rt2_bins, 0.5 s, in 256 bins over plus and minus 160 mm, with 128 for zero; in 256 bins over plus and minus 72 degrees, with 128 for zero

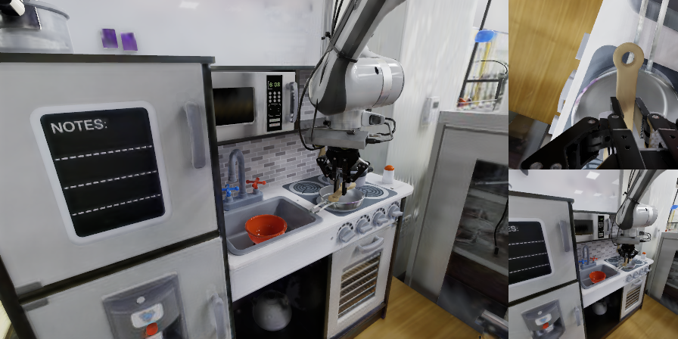R 544 -179 52, 1 -4 -100, 95 32 -1, 17. Camera 155 340 325, 80 -51 -32, -55 -83 -4

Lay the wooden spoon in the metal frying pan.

0 128 128 125 128 128 128 255
